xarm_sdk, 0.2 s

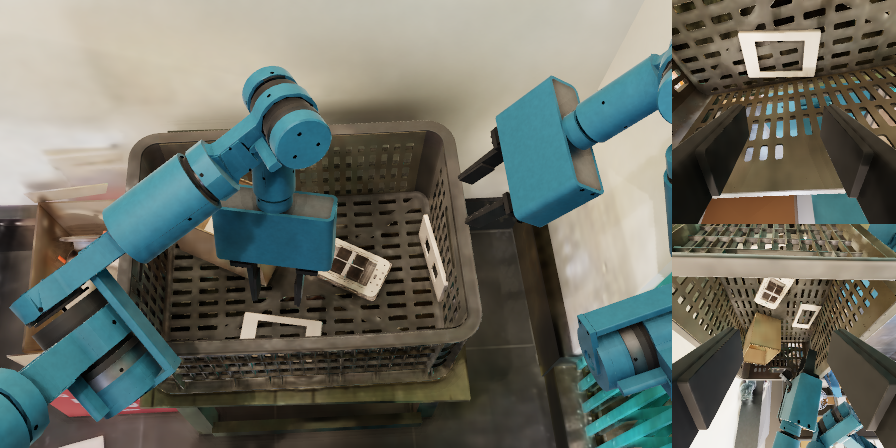R 498 -168 816, -1 55 -84, -100 0 1, 54. L 428 82 713, -33 5 -94, -18 -98 1, 49. Camera 90 22 1542, 46 -2 -89, -5 -100 0
right.set_servo_cartesian([497.8, -168.3, 815.5, 179.4, 33.3, -90.3])
right.set_gripper_position(638)
left.set_servo_cartesian([428.0, 82.3, 712.8, 179.4, 19.7, -10.7])
left.set_gripper_position(574)

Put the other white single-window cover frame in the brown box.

right.set_servo_cartesian([497.8, -168.2, 815.3, 179.4, 33.3, -90.4])
right.set_gripper_position(651)
left.set_servo_cartesian([427.0, 85.3, 715.5, 179.5, 20.4, -10.4])
left.set_gripper_position(563)
